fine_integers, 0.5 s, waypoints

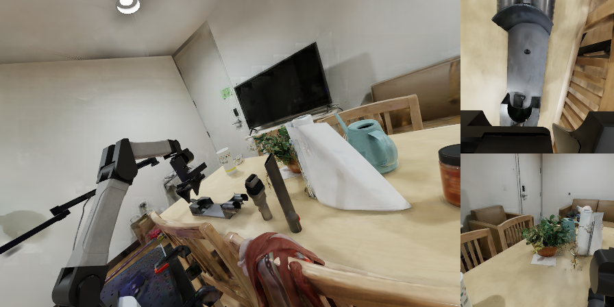R 358 312 108, 5 -12 -99, -90 -43 0, 56. Camera 215 -459 394, 47 86 -22, 76 -52 -40
35773,31235,10761,25966,-16301,1606,5627

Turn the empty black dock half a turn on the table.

35502,32606,9721,25029,-17178,2149,5584
